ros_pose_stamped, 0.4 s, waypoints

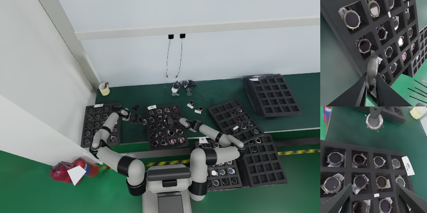R 421 -44 152, 28 77 -57, 92 -4 40, 57. L 445 139 132, -4 -65 -76, -33 -71 62, 11. Camera -90 33 1316, 49 -3 -87, -9 -100 -1
right_pose: {position: {x: 0.4213, y: -0.0443, z: 0.1525}, orientation: {x: -0.576, y: -0.672, z: -0.436, w: 0.162}}
right_gripper: {position: 0.0573}
left_pose: {position: {x: 0.4452, y: 0.1391, z: 0.1315}, orientation: {x: 0.924, y: -0.161, z: 0.040, w: 0.345}}
left_gripper: {position: 0.0113}

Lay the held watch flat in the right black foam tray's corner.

right_pose: {position: {x: 0.4471, y: 0.0902, z: 0.1402}, orientation: {x: -0.459, y: -0.736, z: -0.464, w: 0.178}}
right_gripper: {position: 0.0582}
left_pose: {position: {x: 0.4470, y: 0.1361, z: 0.1310}, orientation: {x: 0.923, y: -0.163, z: 0.043, w: 0.347}}
left_gripper: {position: 0.0003}
